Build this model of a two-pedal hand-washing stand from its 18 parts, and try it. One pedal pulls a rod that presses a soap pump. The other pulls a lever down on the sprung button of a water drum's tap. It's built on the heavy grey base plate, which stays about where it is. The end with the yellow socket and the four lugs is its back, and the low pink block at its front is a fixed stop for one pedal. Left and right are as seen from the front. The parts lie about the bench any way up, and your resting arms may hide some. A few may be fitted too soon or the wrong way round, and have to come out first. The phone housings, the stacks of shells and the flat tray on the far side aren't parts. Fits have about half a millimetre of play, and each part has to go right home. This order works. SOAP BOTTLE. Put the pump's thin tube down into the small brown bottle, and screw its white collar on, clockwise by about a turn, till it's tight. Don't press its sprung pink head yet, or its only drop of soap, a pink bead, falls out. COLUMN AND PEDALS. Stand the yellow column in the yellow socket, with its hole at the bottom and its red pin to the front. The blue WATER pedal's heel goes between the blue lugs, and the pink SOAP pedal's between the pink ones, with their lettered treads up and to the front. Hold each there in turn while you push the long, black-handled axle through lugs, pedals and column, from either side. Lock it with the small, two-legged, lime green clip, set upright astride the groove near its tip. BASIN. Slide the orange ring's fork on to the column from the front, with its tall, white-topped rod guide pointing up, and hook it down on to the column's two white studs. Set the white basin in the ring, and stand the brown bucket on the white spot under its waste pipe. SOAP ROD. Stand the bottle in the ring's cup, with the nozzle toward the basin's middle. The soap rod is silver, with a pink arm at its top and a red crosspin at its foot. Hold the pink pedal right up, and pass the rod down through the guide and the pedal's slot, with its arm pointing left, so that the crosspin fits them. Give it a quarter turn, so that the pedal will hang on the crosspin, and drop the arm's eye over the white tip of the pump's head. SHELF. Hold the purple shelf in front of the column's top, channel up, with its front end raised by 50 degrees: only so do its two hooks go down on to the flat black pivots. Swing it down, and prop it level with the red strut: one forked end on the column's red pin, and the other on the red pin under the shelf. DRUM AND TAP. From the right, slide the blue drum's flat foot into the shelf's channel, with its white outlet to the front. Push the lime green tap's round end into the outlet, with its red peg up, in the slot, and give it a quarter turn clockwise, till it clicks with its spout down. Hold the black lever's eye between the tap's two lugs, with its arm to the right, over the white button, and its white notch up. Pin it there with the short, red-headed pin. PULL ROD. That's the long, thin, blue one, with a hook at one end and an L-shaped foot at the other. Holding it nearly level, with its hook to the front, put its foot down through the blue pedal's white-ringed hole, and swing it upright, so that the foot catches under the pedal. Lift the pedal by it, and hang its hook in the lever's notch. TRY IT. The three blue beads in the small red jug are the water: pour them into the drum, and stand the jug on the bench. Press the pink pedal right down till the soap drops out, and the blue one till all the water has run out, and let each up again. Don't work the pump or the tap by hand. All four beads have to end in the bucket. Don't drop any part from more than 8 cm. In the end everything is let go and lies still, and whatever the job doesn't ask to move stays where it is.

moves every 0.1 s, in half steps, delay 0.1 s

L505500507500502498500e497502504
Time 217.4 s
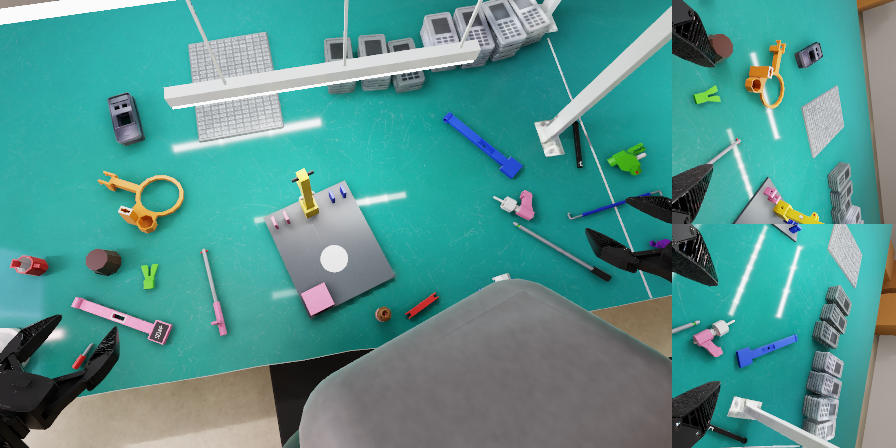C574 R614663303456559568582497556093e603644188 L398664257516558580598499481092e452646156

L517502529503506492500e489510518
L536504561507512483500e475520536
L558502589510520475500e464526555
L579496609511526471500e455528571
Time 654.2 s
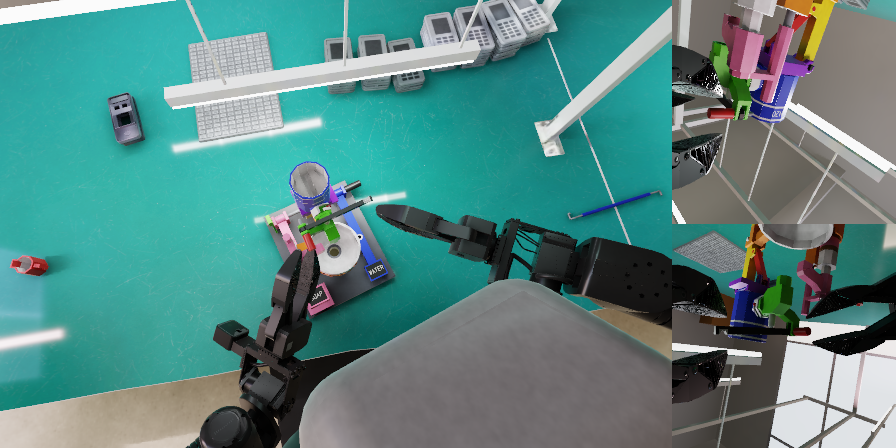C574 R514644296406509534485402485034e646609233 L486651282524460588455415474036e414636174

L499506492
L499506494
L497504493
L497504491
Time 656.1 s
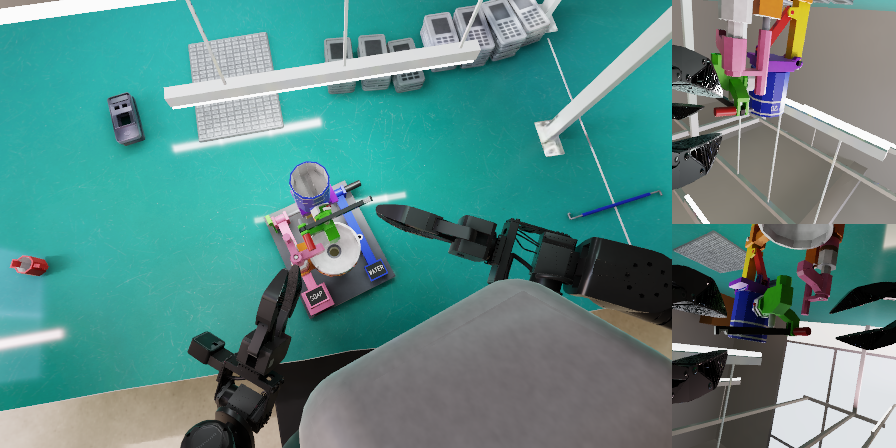C574 R514644296406509534485402485034e646609233 L478656274535461585476409468036e409628171

L466510484509504530500e475464502
L490504496501502506500
hold
hold
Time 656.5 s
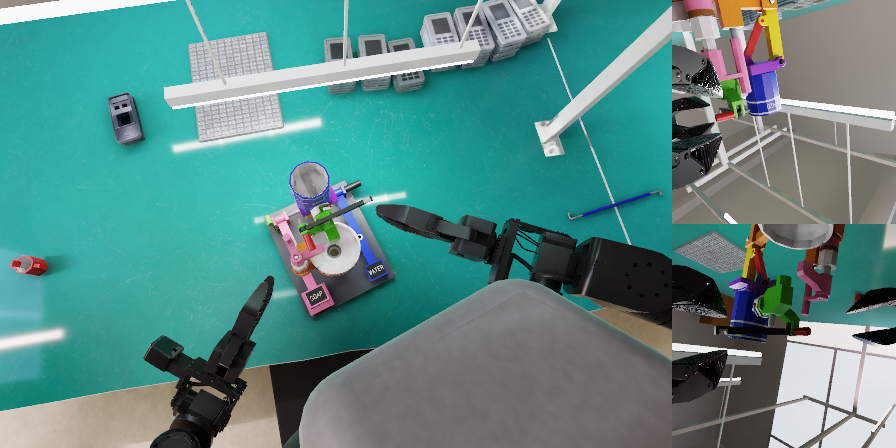C574 R514644296406509534485402485034e646609233 L471658270544464582494407463036e403620171

hold
L492506501503498509500e498498500
L470524499509498528500e493492503
L438546497517498554500e486484508
L408560494526500575500e482476513
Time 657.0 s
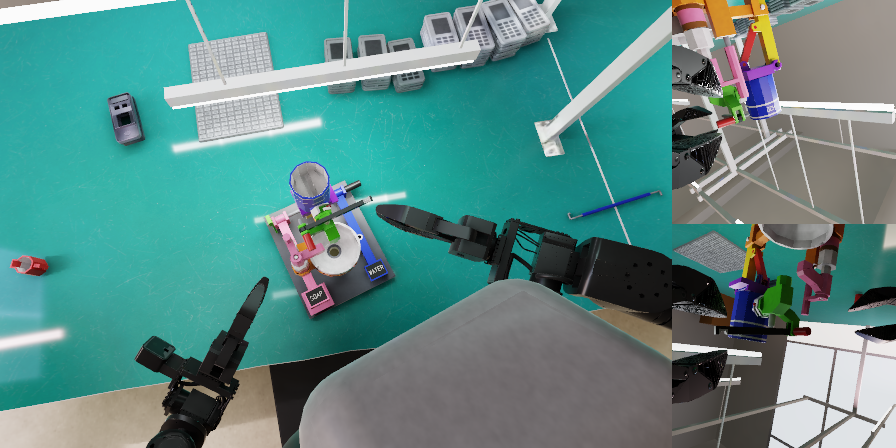C574 R514644296406509534485402485034e646609233 L467661270549467581508410458036e402619172

L388562489533506589500e479472519
L377558485538512598500e476468520
L372550478538516600500e476466522
L375542470535522593500e478466523
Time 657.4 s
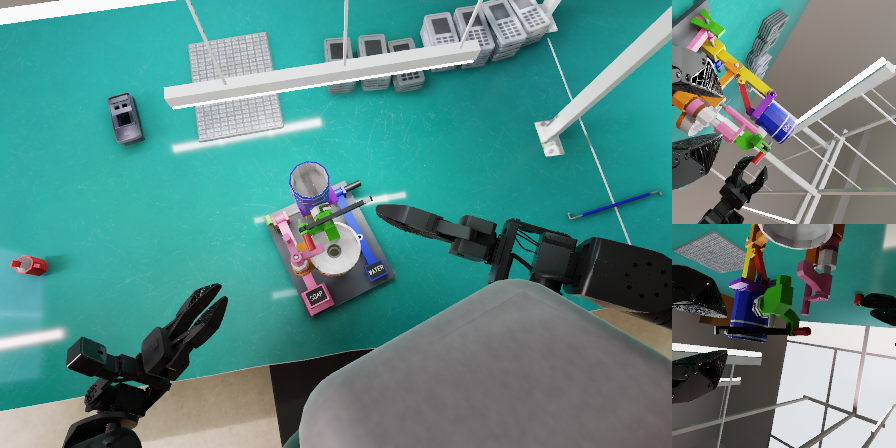C574 R514644296406509534485402485034e646609233 L446672266570486570553445436036e398613175

L386534466530526584500e480468523
L400526469524524571500e484472520
L422518472515522553500e489478514
L450510481507514532500e492486509
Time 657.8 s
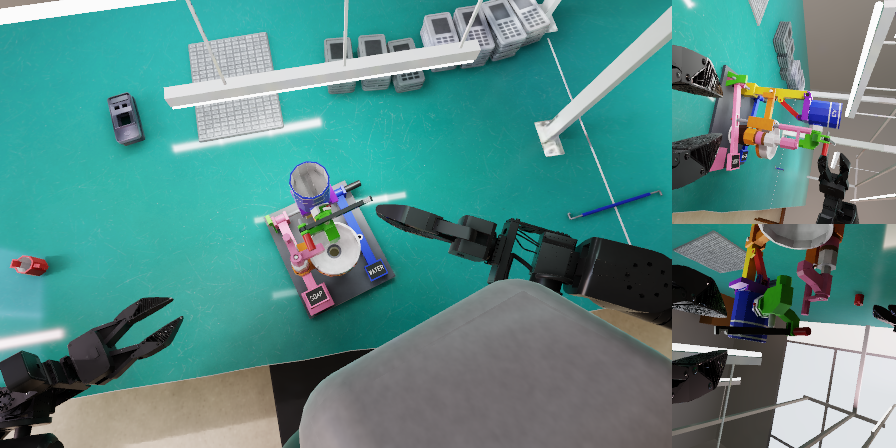C574 R514644296406509534485402485034e646609233 L425679259581517556557492418036e394607179

L479502494504504513500e497494504
L496500499
hold
hold
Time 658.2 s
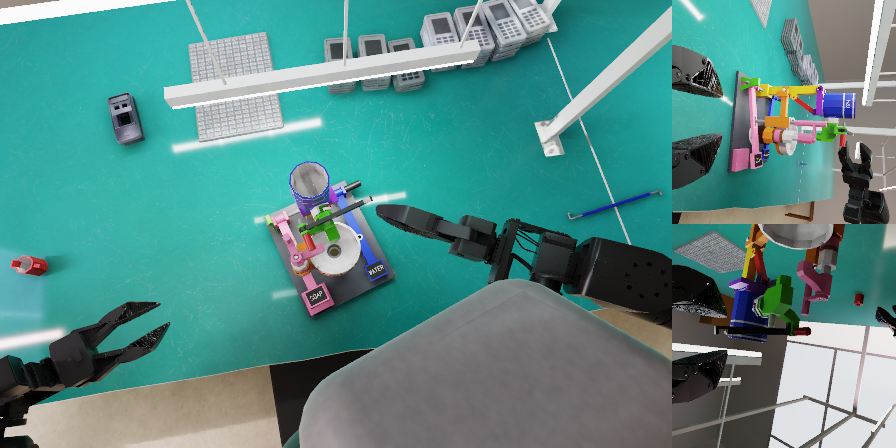C574 R514644296406509534485402485034e646609233 L421680258582523553554500416036e394606180

hold
R505510505498502498500e500500500
R516538523496504489500e499500504
R539578547487510480500e498500510
R563612570481516470500e498498514
R591636583476520461500e499496518
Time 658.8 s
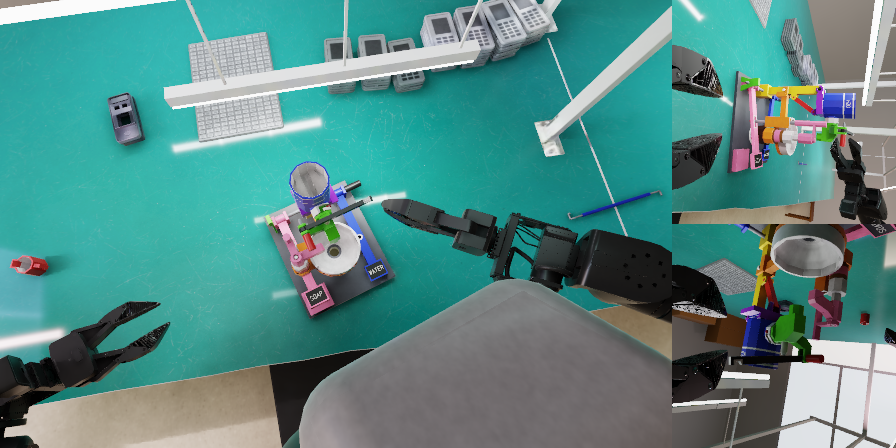C574 R519655302410521538475404493034e646609235 L421680258582523553554500416036e394606180

R620650594473524455500e498496522
R652656597468528452500e498494524
R681650592464532449500e498492526
R709634585462536449500e498490526
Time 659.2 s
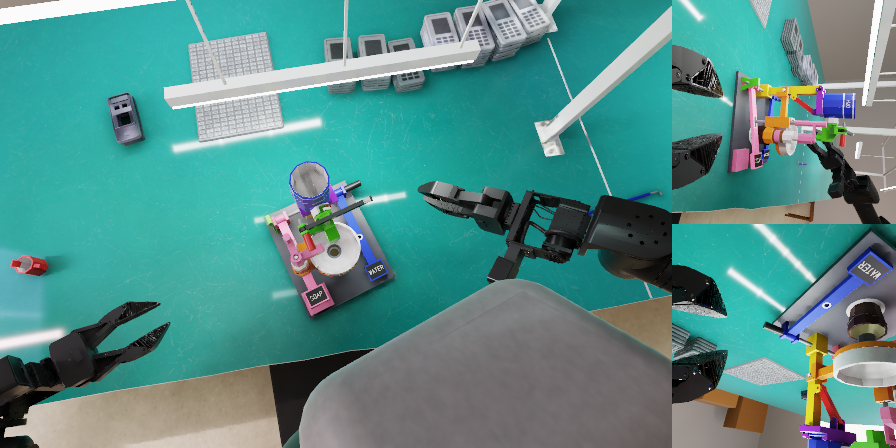C574 R546687320431558543446419521034e645608239 L421680258582523553554500416036e394606180

R725612569461538453500e498488524
R735586551461540457500e498486524
R738560533460542459500e498484524
R729532515461544465500e498484522
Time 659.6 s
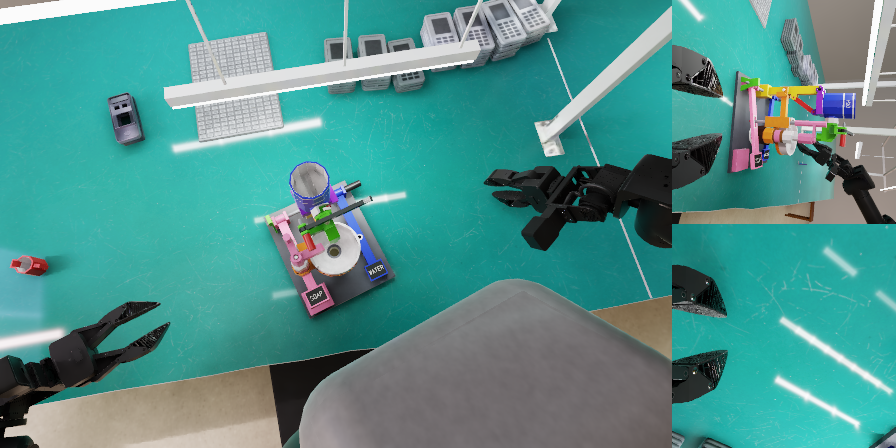C574 R593709331467588535435452559034e645605244 L421680258582523553554500416036e394606180

R713506500464542472500e499484520
R691486486468540476500e499484518
R670474479471538481500e499484516
R641466472474534487500e500486514
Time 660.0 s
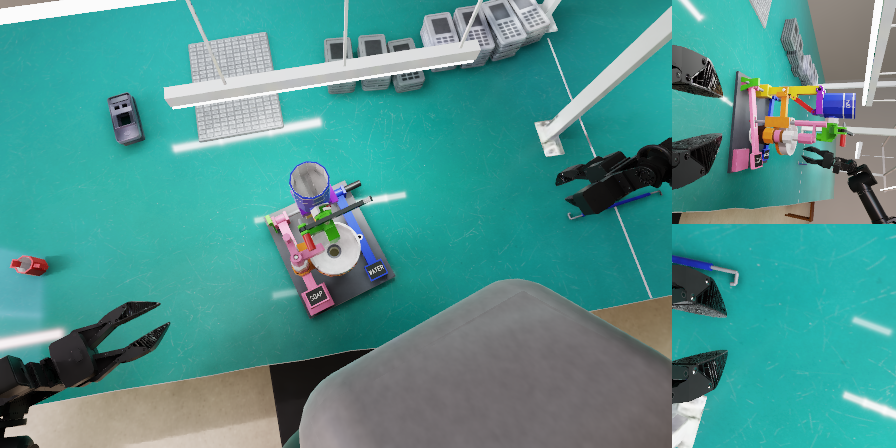C574 R634710329494599515450484585034e645602247 L421680258582523553554500416036e394606180

R615462471477530492500e498488512
R590464475483524495500e498490510
R562472482489518496500e499492506
R537484488494510497500e500494502
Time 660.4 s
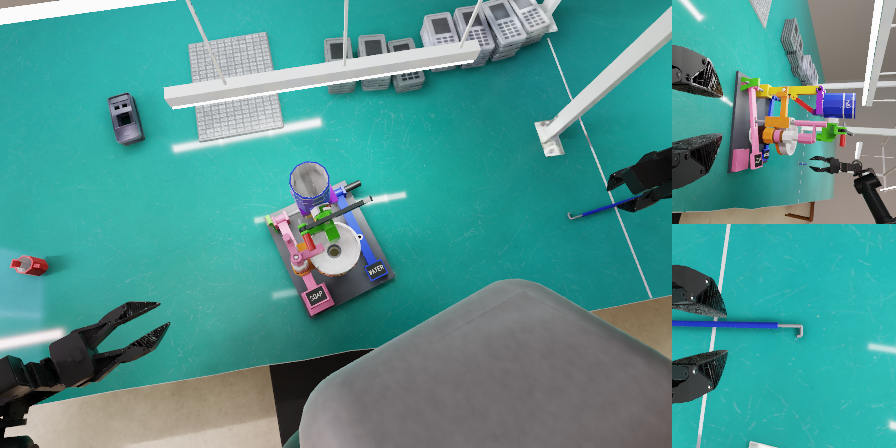C574 R656703322500600499467501594034e644600250 L421680258582523553554500416036e394606180

R513494496e500498500
R504498499
hold
hold
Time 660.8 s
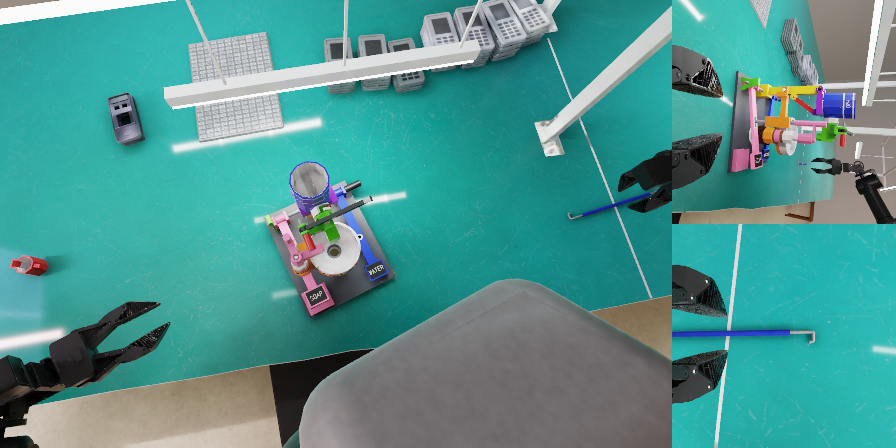C574 R659702322501600498470502595034e644599250 L421680258582523553554500416036e394606180

hold
R508502501e497506504
R519502505502500502500e494512509
R523500506e494512511
R515498505e497506506
